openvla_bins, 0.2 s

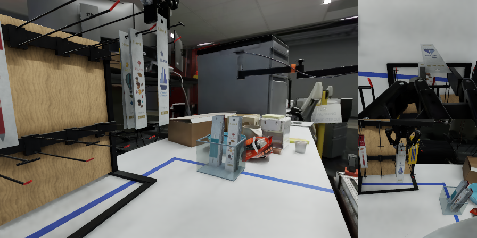R -36 -169 306, 2 99 13, -48 12 -87, 33. Camera 267, -2 -99 -13

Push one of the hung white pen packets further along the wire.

127 128 129 128 128 128 1
